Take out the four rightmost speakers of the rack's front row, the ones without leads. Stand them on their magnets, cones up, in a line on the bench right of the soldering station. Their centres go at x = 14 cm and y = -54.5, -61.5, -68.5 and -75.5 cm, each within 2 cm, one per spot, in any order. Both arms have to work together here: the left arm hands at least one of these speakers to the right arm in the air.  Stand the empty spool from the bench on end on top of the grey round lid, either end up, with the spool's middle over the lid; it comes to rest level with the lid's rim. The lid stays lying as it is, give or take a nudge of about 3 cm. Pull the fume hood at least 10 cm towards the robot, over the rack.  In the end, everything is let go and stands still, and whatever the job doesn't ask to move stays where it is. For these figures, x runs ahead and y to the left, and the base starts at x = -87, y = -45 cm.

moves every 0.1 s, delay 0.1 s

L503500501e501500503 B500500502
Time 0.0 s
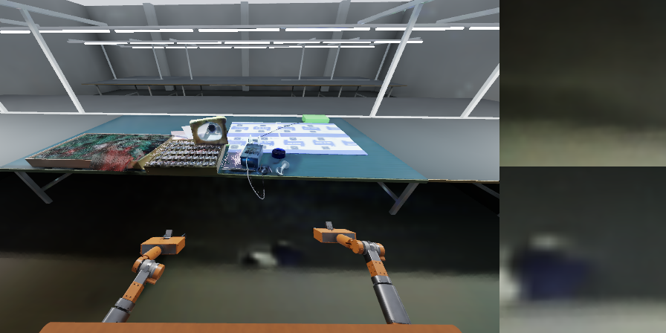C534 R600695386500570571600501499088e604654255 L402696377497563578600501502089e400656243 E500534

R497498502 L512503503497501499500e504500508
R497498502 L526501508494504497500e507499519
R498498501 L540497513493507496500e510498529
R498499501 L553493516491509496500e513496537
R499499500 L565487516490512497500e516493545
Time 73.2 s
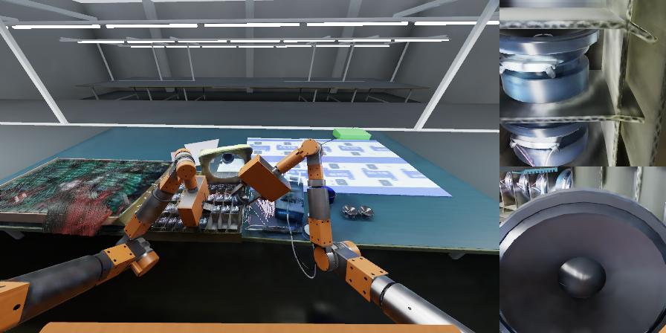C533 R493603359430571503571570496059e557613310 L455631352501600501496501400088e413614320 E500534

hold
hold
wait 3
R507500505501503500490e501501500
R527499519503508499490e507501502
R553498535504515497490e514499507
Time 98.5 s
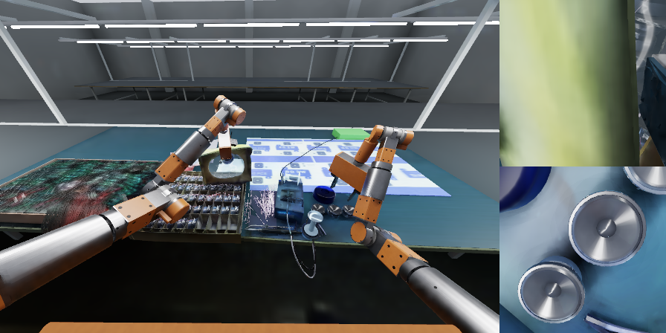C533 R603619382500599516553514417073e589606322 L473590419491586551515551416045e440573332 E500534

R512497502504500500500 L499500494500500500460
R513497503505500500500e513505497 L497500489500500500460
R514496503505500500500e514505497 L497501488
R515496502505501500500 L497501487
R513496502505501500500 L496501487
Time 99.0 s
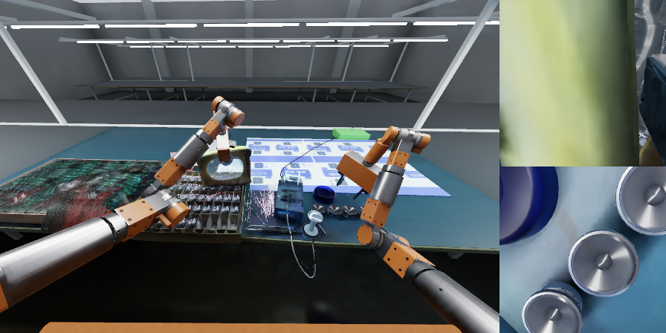C533 R610617384500597525553521418073e594608321 L472590414491586551515551416045e439577331 E500534

R512497502505500500500 L497501488
R513497503505500500500 L497500488e504512496
R514497503505500500500 L496501487e505512495
R514496503505500500500 L497501486
R513496502504500501500 L498501487
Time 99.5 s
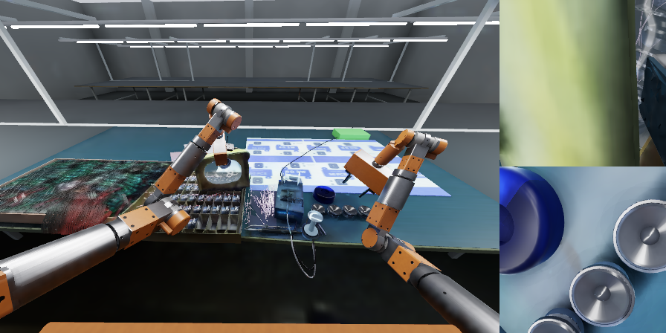C533 R617616385500594534553529421073e597610320 L470591407491586551515551416045e439583330 E500534

R513497502504500501500 L497501488
R513496503505500500500 L496500487
R513496502505500500500 L497500487
R513497502505500500500 L497501488
R513497502505500500500 L497501487
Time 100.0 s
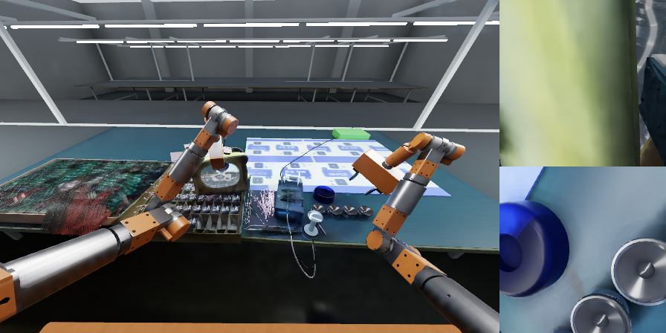C533 R623614387500590543554536424073e601611318 L468591400491586551515551416045e439588329 E500534

R513497502505500500500e513504495 L497500487
R513496503505500500500e514504495 L496500487
R513497502504501500500 L497501488
R507498501 L497501488
R502500500 L496500487
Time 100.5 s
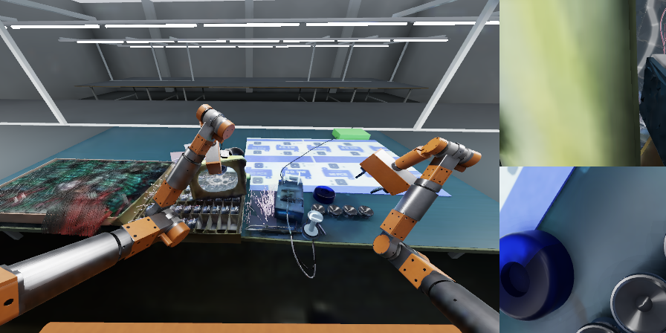C533 R629612388500587550553542427073e605613316 L466591393491586551515552416045e439591327 E500534

L498500493
hold
L500500500500500500540
L500500499500500500540
L500500500500500500539
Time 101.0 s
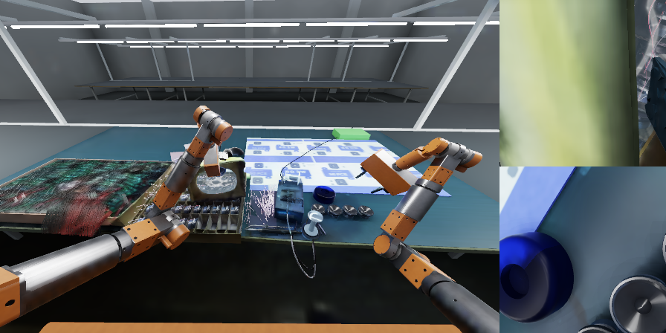C533 R629612388500587550553542427073e605613316 L466592391491586550515551415062e439592327 E500534

L500500500500500500526
Re507501498 L501495497500500500514
Re507501498 L501490495
L501493496
L501493496
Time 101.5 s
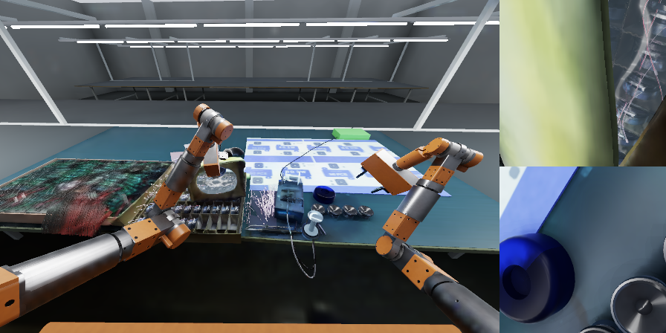C533 R630612388500586550553543427073e607614316 L466590390491586550515551415088e439591327 E500534

L501492495
L501491496
L501492496
L501493496
L500494497
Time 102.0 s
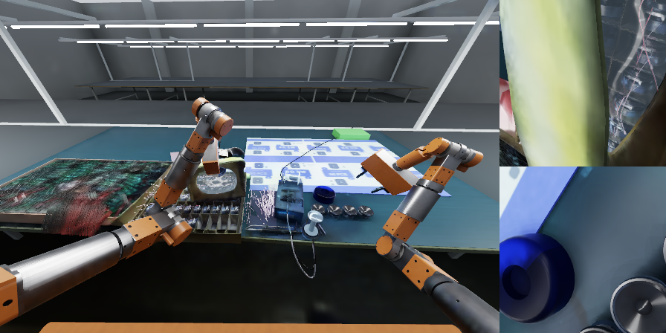C533 R630612388500586550553543427073e607614316 L467586387491586550515551415088e441589327 E500534

L500495498
L501495498
L501495497
Re506500498 L500496497
Re507500498 L500496498
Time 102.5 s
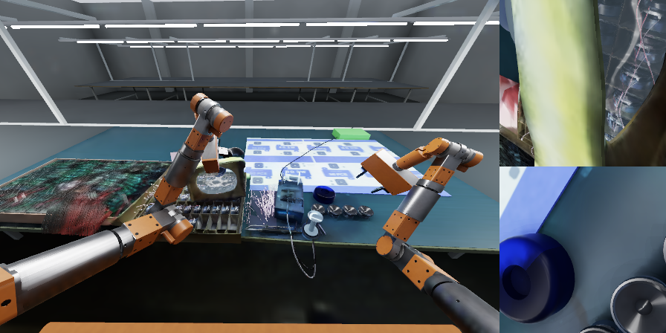C533 R629612388500586551553543427073e607614316 L467583386491586550515551415088e442587328 E500534

L501496498
L501496498
L500497499
L500497499
L500497498
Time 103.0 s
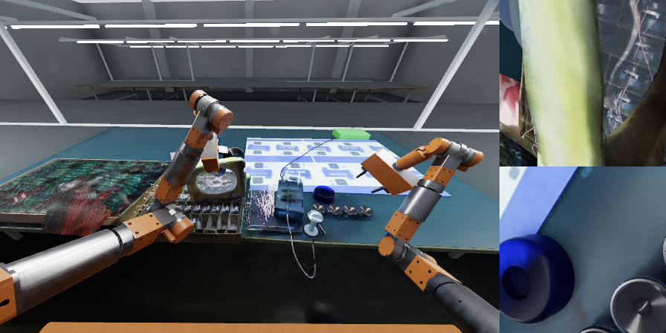C533 R630612388500586551553543427073e608614315 L467582385491586550515551415088e442586328 E500534

L500497498
L500497499
L500496499
L500497498
L500497498
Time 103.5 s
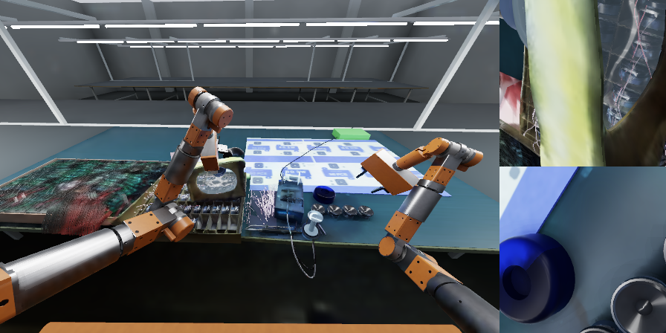C533 R630612388500586550553543427073e609614315 L467580384491586550515551415088e443585328 E500534

L500498499
L500499499
Re505500499 L500499499
Re505500499
hold
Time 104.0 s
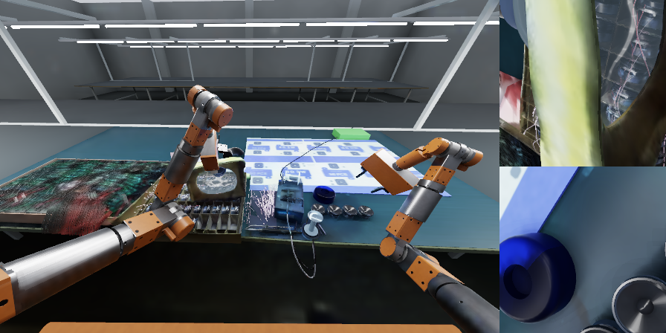C533 R629612388500586551553543427073e609614315 L467579384491586550515551415088e443585328 E500534

hold
hold
hold
hold
hold
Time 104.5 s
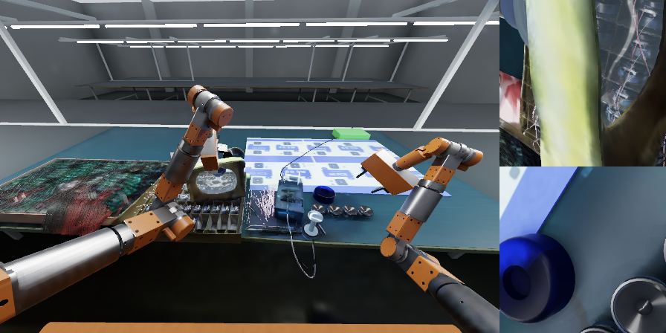C533 R630612388500586550553543427073e610614315 L467579384491586550515551415088e443585328 E500534

hold
hold
hold
hold
hold
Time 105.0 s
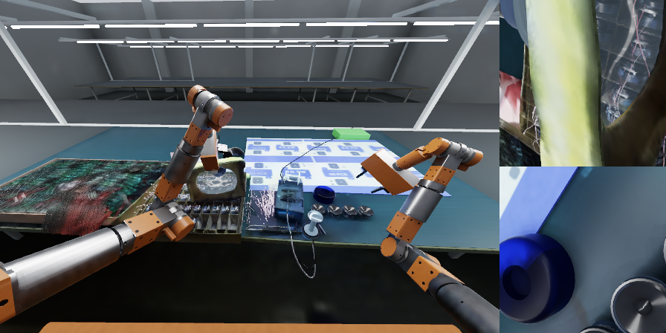C533 R630612388500586550553543427073e610614315 L467579384491586550515551415088e443585328 E500534

hold
hold
hold
